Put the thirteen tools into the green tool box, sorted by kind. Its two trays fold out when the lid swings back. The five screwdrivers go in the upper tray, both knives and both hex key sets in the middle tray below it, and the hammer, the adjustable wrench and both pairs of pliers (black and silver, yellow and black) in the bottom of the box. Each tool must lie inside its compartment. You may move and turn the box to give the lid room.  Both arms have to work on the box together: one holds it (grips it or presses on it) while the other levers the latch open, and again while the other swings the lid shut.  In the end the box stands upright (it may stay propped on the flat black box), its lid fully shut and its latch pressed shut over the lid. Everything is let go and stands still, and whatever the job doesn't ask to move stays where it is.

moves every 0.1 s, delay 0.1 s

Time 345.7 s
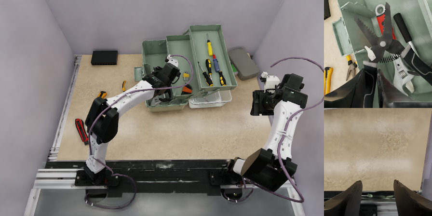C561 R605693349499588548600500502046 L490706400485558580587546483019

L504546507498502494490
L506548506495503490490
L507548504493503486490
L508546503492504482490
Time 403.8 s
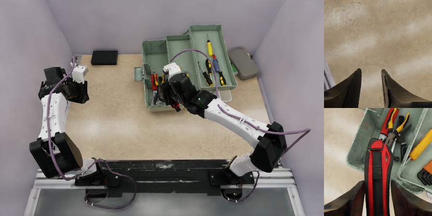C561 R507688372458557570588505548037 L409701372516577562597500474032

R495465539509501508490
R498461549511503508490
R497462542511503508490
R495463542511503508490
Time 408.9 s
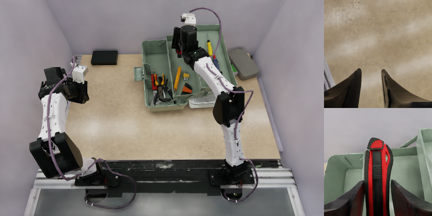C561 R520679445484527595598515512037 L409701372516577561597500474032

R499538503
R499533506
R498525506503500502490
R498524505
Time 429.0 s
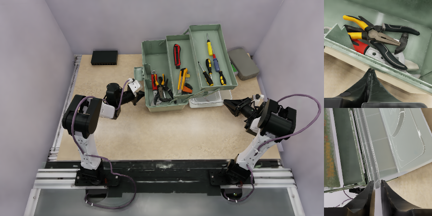C561 R582721381443515581507599487007 L478724394581520555554509416000

R500499501502500498493 L501499499
R500499500502500498493 L501499499
R500499500502500498493 L501499499
R500499500502500498493 L501499499
L501499499
L501499499
L501499499
hold
L501499499
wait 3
R500485498504501491493 L502499499
R500471497506503484493 L502499499
R498457495509505477493 L503499499
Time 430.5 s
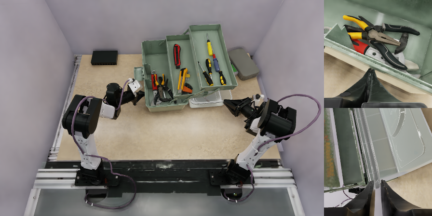C561 R582720381445516582511599489008 L478724394581520555554509416000

R495449494511506474493 L503499499
R492451494510505475493 L503499500
R488457493507505478494 L502499500
R485463492505504480494
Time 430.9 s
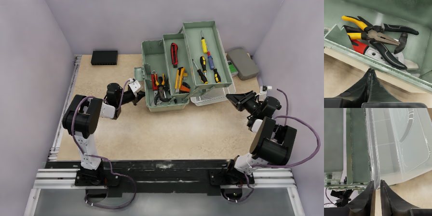C561 R581702379455515588541591505006 L479724393582520554554509416000

R483464493504504481495
R480465493504504481495
R477466493503504480495
R475467493504504480496
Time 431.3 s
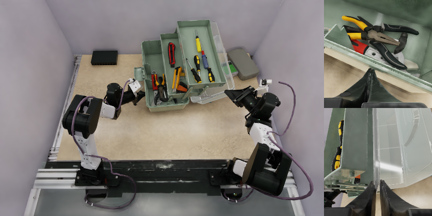C561 R575690377461515591562577514004 L479724393582520554554509416000

R473468493504503480496
R471471493503503480496
R470473493503503479496 L501499501
R467474494503502479496
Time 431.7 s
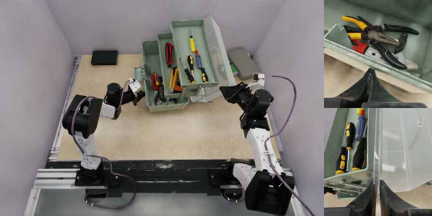C561 R565681375467515593580557519004 L479724393582520554554509416000

R465476493503502479496 L501499501
R464479494503502479496
R463482493503502480496 L501499501
R462485494502502480496
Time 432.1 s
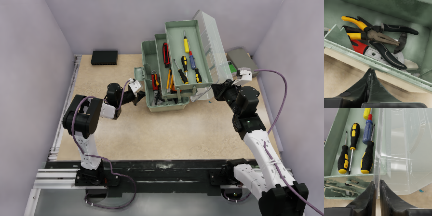C561 R554674374471516594592531523004 L479724393582520554554509416000

R461487495502502480496
R461490495502502480496
R460493496502502481496
R460496496503501481496 L501499501
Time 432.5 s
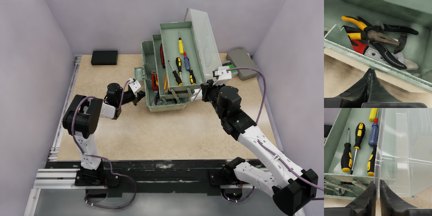C561 R541671372476517595597503524004 L479724393582520554554509416000

R459498497503501481496
R458501497503500480496
R458504498502500480496
R458507499502499480496 L502499501
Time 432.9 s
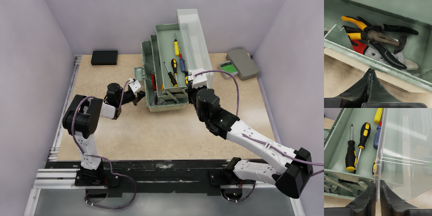C561 R528672370480518596594475524005 L479724393582520554554509416000

R458509499502499480496
R459512499502498480496
R459514500502499481496
R459516500502499481496 L498500502
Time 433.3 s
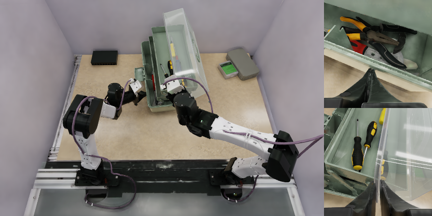C561 R516677369484519597582448524005 L480724393582520554553509416000

R460518501502499481496 L498500502
R461520501502498482496 L498500502
R463522502502498482496 L498500502
R465524503502498482496 L498499502
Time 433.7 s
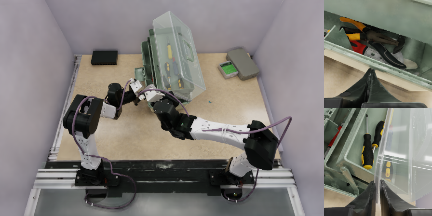C561 R506685369489520597565427522005 L481724393582520554553509416000

R466526503502498481496 L498500502
R468528504501498481496 L499499502
R470529504501497481496 L499500501
R473529505501497482496
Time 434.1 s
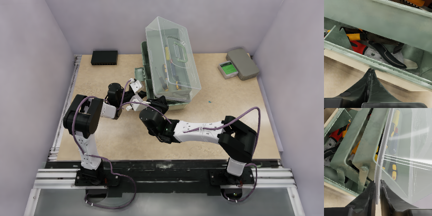C561 R498696368494519598542411520005 L481724393582520554553509416000

R476527505501497484496
R480521505500497488495
R483517505500497491495
R485513505499497494495
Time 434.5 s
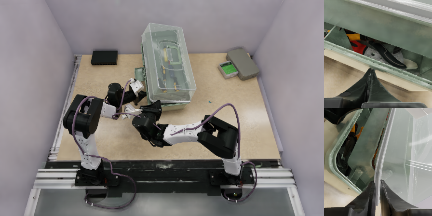C561 R494705369497518598522404518005 L481724393582520554553509416000

R486511505499497495495
R487508505499498497495
R487506505499498498495
R488505505499498498495
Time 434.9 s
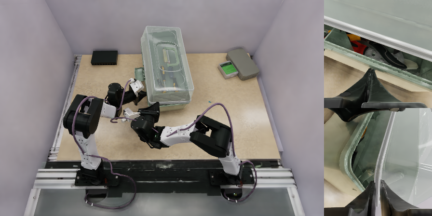C561 R493709369499518598514402518005 L481724393582519554553509416000

R488505505498497499495
R488505505498497499495
R488505505498497498495
R488504505498497499495
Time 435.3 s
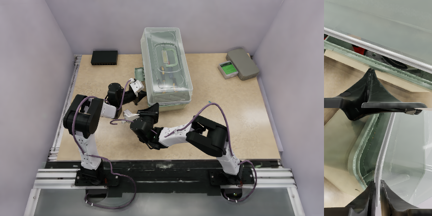C561 R492711369500517599509402517005 L481723394582519554553509416000

R488502504498497500495
R489499504498497502495
R489498504498497503495
R489498504498497503495
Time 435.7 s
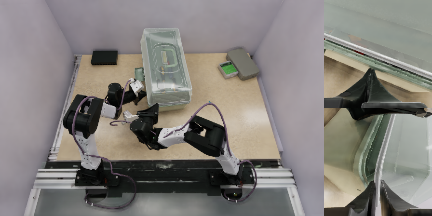C561 R492713369501517599506402517005 L480723394582519554554509416000

R489498504498497503495
R489498504498497503495
R490498503498497503495
R491498503498497503495
R491497503498497503495 L501501498
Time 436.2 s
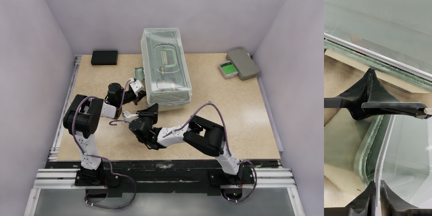C561 R492713369501517598506402517005 L480723394581519555554510417000

R491498503498496503495 L501501498
R492498503499496503495 L501501498
R492498503499496503495 L502501498
R492498502499496503495 L502501497
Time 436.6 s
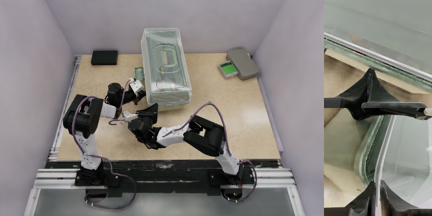C561 R491713369501518598507402518005 L480724394581519556555510417000

R492498502499496503495 L502501497
R492498502499496503495 L502501497
R493497502499496503495 L502501497
R493498502499496503495 L502500497
